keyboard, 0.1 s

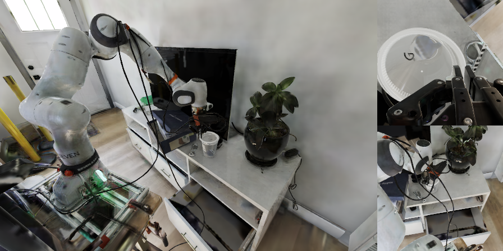R 26 559 756, -2 100 -1, -100 -2 -3, 10. Camera 1227, -4 53 85, 100 8 0

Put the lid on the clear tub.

> x10
